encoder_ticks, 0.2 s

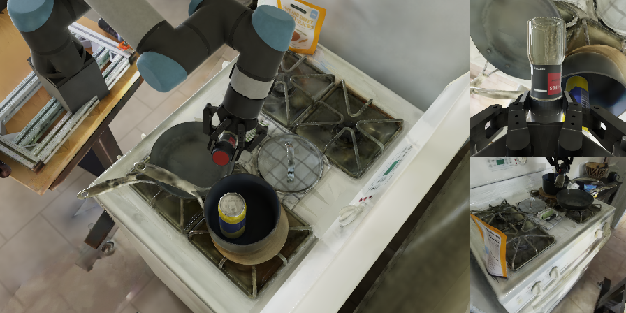R joints -179 -67 88 -112 -120 -115, 636 23 208, 3 -50 -87, 90 38 -19, 40. Camera 938 -275 1009, -31 34 -89, 74 67 0
13,1285,3051,771,682,740,40

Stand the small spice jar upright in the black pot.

106,1425,2838,1049,376,1115,0
